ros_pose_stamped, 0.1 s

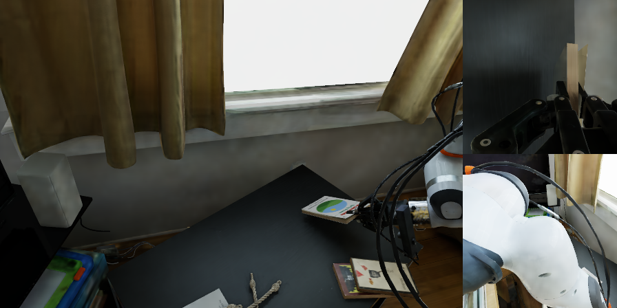R 504 -195 121, 60 62 -50, 52 17 84, 12. Camera 24 450 862, 73 -32 -60, -35 -93 6
pose: {position: {x: 0.5043, y: -0.1954, z: 0.1210}, orientation: {x: 0.425, y: 0.754, z: 0.484, w: 0.125}}
gripper: {position: 0.0117}

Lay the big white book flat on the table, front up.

pose: {position: {x: 0.5038, y: -0.1952, z: 0.1092}, orientation: {x: 0.426, y: 0.754, z: 0.485, w: 0.125}}
gripper: {position: 0.0003}
